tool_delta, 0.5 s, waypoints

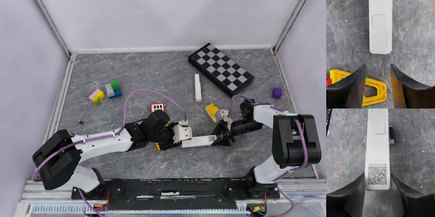R 178 894 357, -90 42 -10, -5 13 99, 36. L 24 872 345, 72 67 16, 8 15 -99, 35. Camera 955, -3 87 49, 100 3 0

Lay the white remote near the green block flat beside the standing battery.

R570519491503509554473 L493460468522511524508
